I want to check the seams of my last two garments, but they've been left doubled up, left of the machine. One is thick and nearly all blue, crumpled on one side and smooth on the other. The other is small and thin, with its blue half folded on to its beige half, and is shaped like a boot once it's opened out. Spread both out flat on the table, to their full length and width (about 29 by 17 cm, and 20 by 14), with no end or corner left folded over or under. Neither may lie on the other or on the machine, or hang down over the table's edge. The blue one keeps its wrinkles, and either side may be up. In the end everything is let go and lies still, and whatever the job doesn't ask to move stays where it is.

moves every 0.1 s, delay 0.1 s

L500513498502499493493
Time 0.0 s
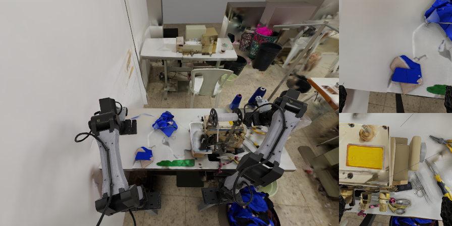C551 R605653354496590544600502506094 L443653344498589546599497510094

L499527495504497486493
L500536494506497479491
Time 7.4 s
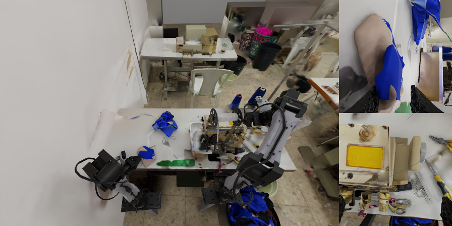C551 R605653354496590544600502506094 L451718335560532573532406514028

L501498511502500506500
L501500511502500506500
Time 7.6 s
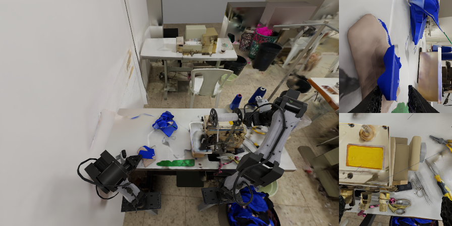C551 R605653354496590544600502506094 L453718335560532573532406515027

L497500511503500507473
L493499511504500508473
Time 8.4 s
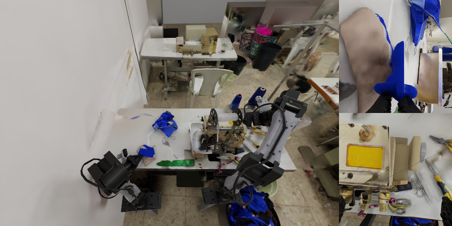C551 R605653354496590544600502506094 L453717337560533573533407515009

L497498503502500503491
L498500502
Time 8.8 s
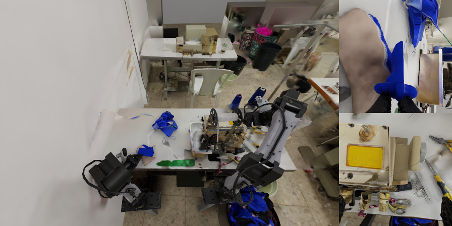C551 R605653354496590544600502506094 L453716337559533574535407514009

L498500502
L498500502
L498500502
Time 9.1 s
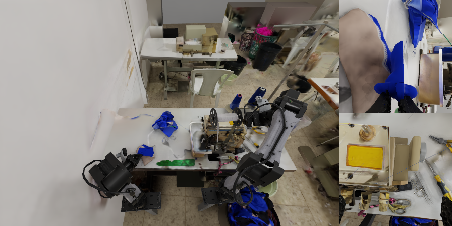C551 R605653354496590544600502506094 L453716338559533574536408513009

hold
hold
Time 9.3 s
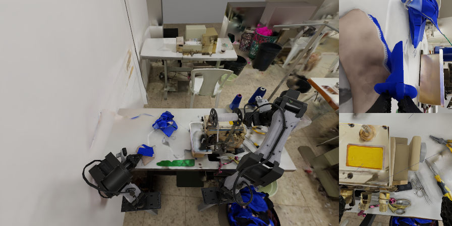C551 R605653354496590544600502506094 L452716338558533574536408513009

hold
hold
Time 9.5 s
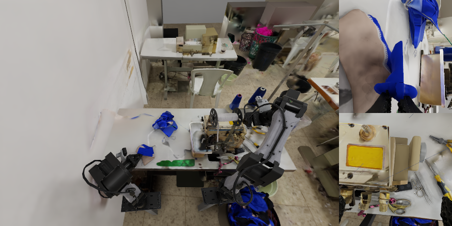C551 R605653354496590544600502506094 L452716338558533574537408513009

hold
L503493502497502508491
L506486504495503515491
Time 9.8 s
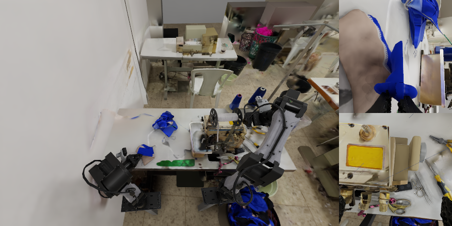C551 R605653354496590544600502506094 L452716338558534574537408513009

L509481506494505521491
L509483505491504521491
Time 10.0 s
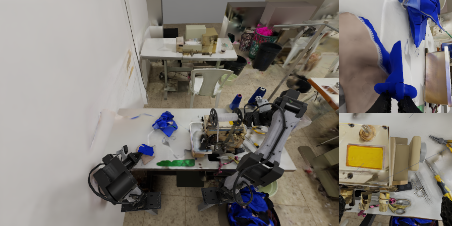C551 R605653354496590544600502506094 L455711340556541572552415508009

L509489504488503520491
L507490504487502521491
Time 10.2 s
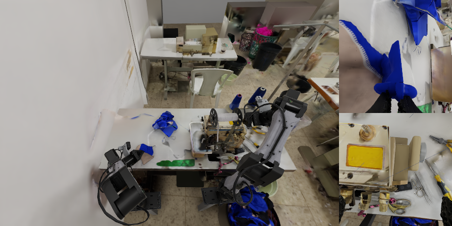C551 R605653354496590544600502506094 L457709341555547569559420508009

L508491503488502523491
L507491504489502524491
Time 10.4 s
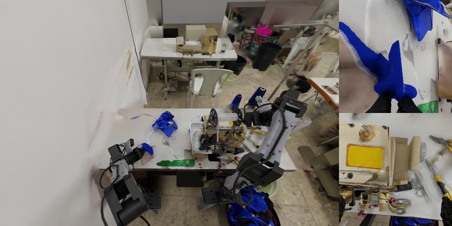C551 R605653354496590544600502506094 L460707342552556565568427508009

L507493503491503525491
L506493503492502525491
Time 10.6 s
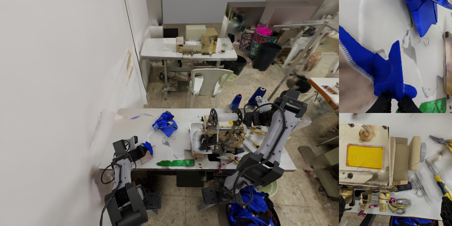C551 R605653354496590544600502506094 L464705343546566560579439506009

L506494503493502526491
L506493503495502527491
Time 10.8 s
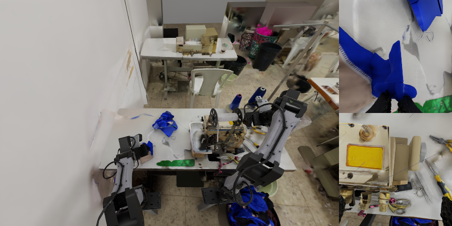C551 R605653354496590544600502506094 L467704343543571556584446505009

L505493504497502528491
L505494503499502529491
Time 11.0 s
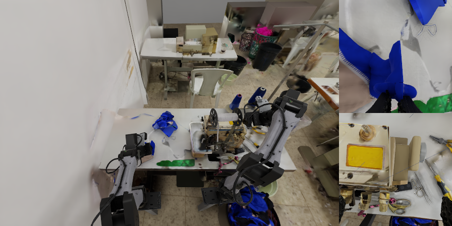C551 R605653354496590544600502506094 L471704343536577552590457501009

L504494503500502529491
L504494504502502529491
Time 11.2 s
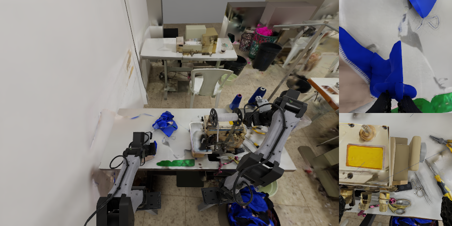C551 R605653354496590544600502506094 L476703343527583549596472494009

L503495504503501529491
L504497504503500529491
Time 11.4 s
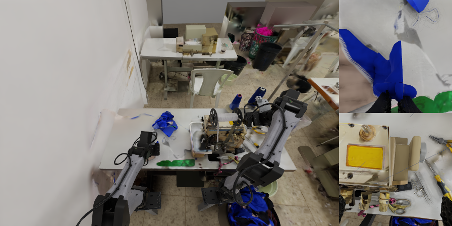C551 R605653354496590544600502506094 L479703342520585549598484488009

L503500503504500530491
L503500504506499530491
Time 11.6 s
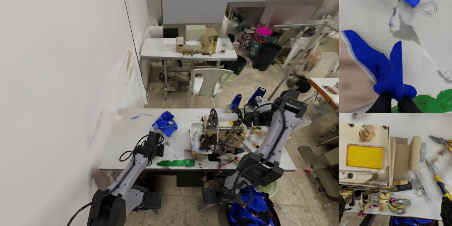C551 R605653354496590544600502506094 L483704341512587549598497483009

L502501504507499530491
L503501504508499530491
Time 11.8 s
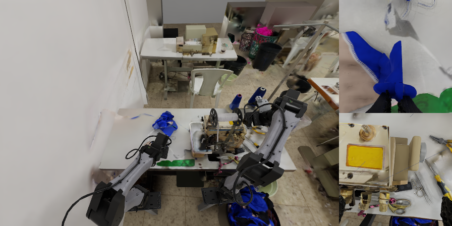C551 R605653354496590544600502506094 L486705340505587549598507479009

L503501505510498530491
L503502504511497530491
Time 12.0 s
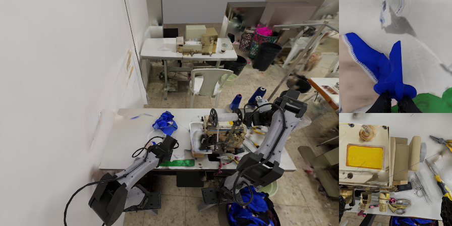C551 R605653354496590544600502506094 L489707339495586551595520475009

L502504505512496530491
L502505506513495531491
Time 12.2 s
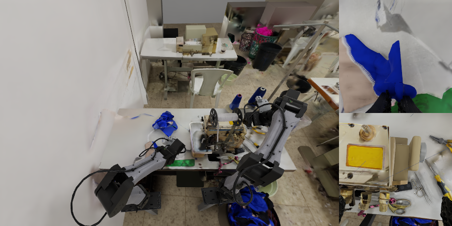C551 R605653354496590544600502506094 L492710338486583553591533473009

L500505507513494529491
L498503507513494527491
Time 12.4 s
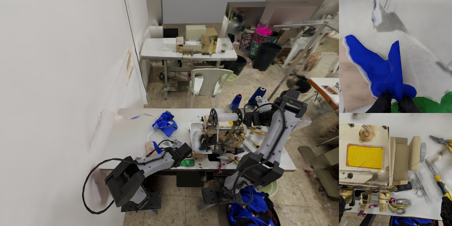C551 R605653354496590544600502506094 L495713338475579556585545473009

L495499507513494522491
L494496507512495520491
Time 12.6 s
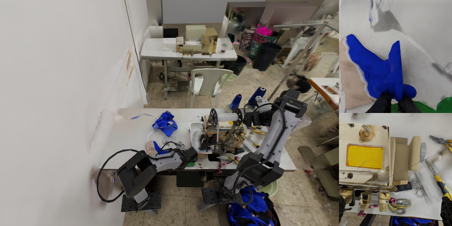C551 R605653354496590544600502506094 L497716338467574558580555476009

L493495507510496518491
L493495507509497517491
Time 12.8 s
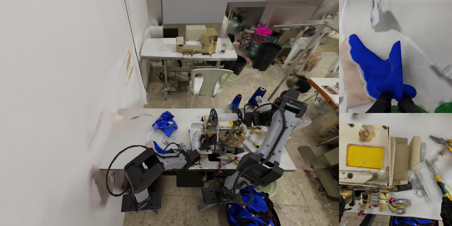C551 R605653354496590544600502506094 L498718338461570560577560479009

L492495506508498516491
L493495504507499516514
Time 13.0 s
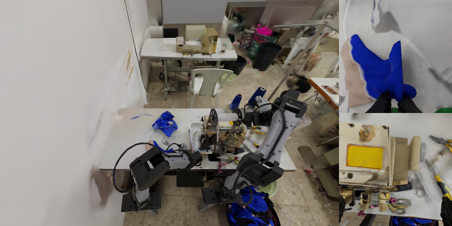C551 R605653354496590544600502506094 L498719338457567560574564481009

L494496504506499516500
L493494504506500514500
